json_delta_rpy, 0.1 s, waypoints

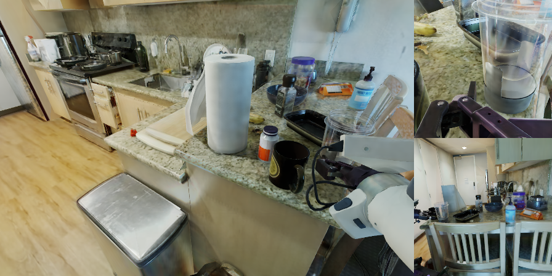R 381 78 60, 62 -73 -29, -77 -64 0, 87. Camera 263 586 383, 69 -50 -53, -60 -80 -2

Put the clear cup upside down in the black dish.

{"arm": {"position": {"x": 14.5, "y": -27.3, "z": -14.0}, "rotation": {"roll": 0.3, "pitch": 0.0, "yaw": -0.9}, "grip": 1.00}}
